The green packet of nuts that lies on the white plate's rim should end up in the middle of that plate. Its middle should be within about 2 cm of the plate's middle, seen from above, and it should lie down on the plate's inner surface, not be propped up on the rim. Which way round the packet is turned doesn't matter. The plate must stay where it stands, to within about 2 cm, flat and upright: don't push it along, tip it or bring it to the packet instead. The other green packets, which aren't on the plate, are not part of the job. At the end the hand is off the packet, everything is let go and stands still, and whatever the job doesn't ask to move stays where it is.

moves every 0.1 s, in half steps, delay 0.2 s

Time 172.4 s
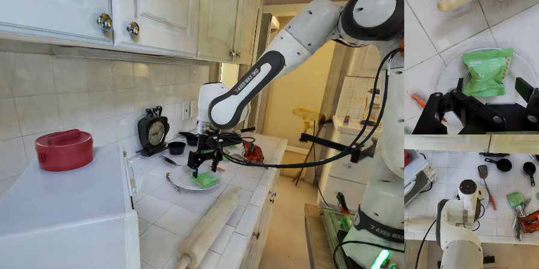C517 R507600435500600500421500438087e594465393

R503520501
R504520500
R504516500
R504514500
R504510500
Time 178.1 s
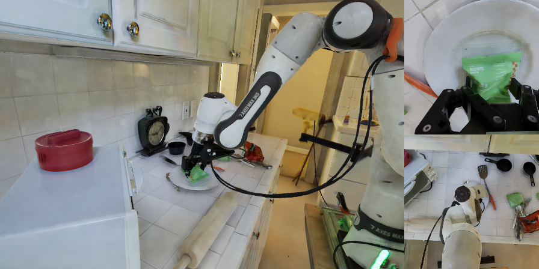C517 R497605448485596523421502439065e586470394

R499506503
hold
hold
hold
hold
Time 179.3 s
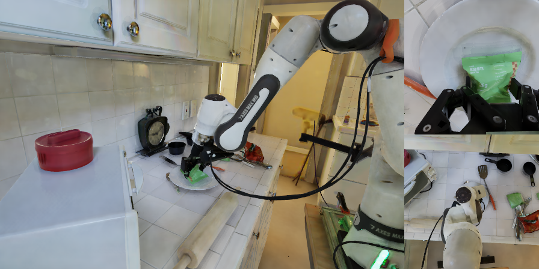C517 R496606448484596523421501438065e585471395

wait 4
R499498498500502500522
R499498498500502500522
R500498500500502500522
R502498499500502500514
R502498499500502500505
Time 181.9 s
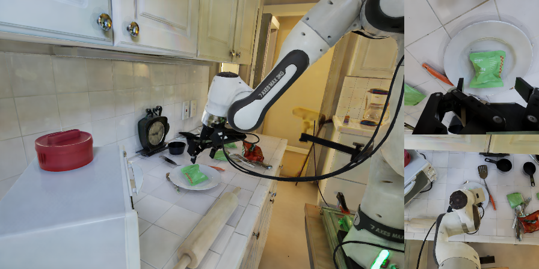C517 R505586442484596524421502439087e603460386

R502508490
R499506492
R495504494
R496502495
R497502497
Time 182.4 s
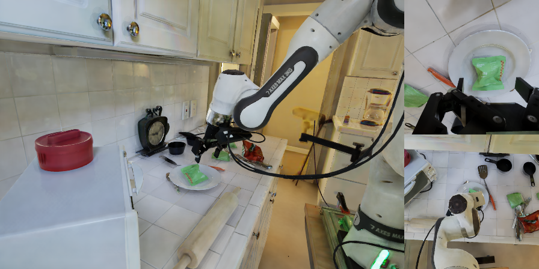C517 R508585440484596524420502439087e606459384

R498502501
hold
hold
hold
hold
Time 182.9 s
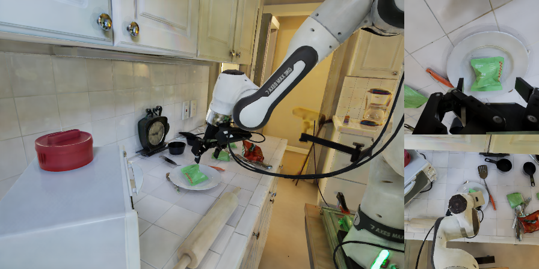C517 R507585439484596523421501439087e606459384

hold
hold
hold
hold
hold
R497500503
R497500503
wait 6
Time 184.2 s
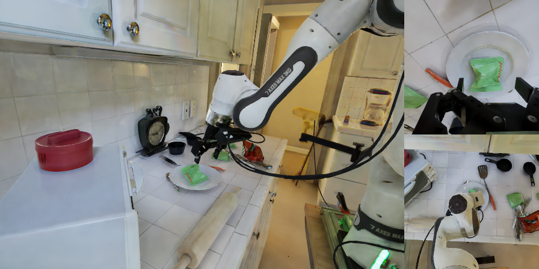C517 R507585439484596523421501438087e606459384

hold
hold
hold
hold
hold
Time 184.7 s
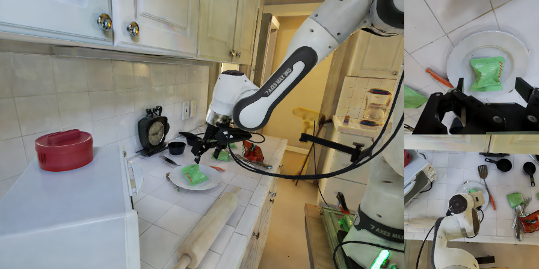C517 R507585439484596523421501439087e606459384

hold
hold
hold
hold
hold
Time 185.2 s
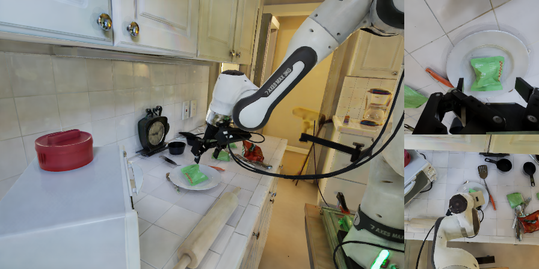C517 R507585440484596523421501439087e606459384

done
